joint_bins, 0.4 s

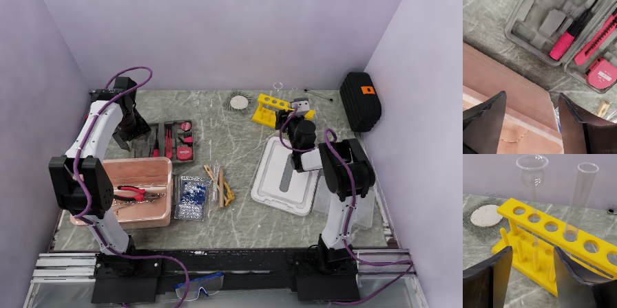R joints 10 115 49 65 0 0, 519 -213 135, 98 18 -1, 18 -98 0, 44. L joints -2 103 94 -67 -12 -39, 364 303 165, 25 19 -95, 62 -78 0, 57. Camera -166 9 965, 52 -3 -86, -2 -100 2

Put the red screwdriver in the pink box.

128 128 128 128 128 128 127 133 151 130 151 151 168 162
